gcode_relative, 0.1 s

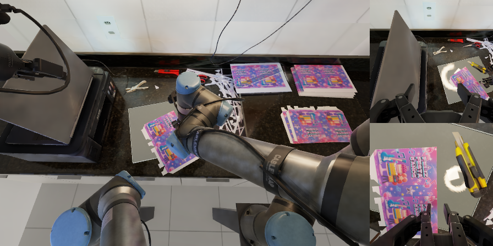R 400 -12 73, 0 1 -100, 49 -87 -1, 30. L 378 361 428, 47 -3 -88, 0 -100 3, 88. Camera 77 -9 771, 44 0 -90, 2 -100 0

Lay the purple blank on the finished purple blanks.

T1 G91 G1 X0.4 Y-0.8 Z0.0 A-0.2 B0.0 C0.1 S30.2
